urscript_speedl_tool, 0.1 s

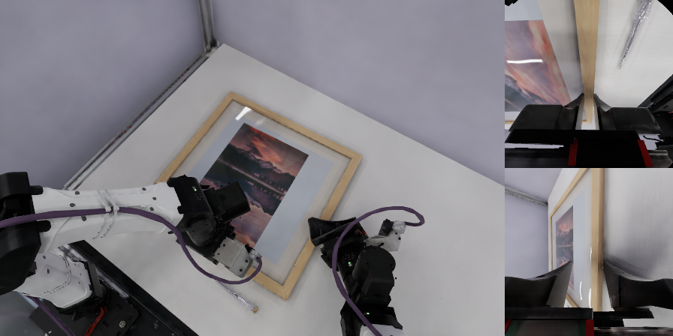R 159 715 207, -8 44 89, 54 77 -34, 67. L -120 731 191, 5 100 -5, -53 -2 -85, 21. Camera 756, 0 89 45, 100 0 0

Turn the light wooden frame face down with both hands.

speedl(in_tool([0.014, 0.005, 0.015, 0.21, 0.11, 0.04]), a=5) # right
rq_move(56) # right
speedl(in_tool([0.013, -0.005, -0.074, -0.16, 0.02, -0.02]), a=5) # left
rq_move(231) # left
